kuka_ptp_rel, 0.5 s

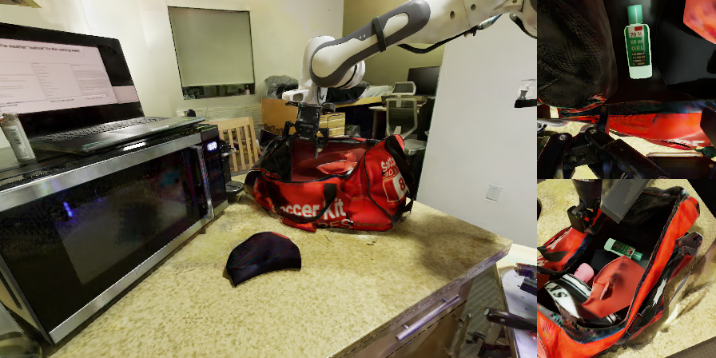R joints -27 25 21 -91 -3 122 -102, 701 -82 169, 13 9 -99, -98 -12 -14, 87. Camera 346 617 406, 54 -76 -37, -83 -56 -5

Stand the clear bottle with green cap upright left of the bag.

PTP_REL {A1 -1.36, A2 1.45, A3 -0.16, A4 1.75, A5 -0.67, A6 -0.41, A7 -4.89}
GRIP(87.8)
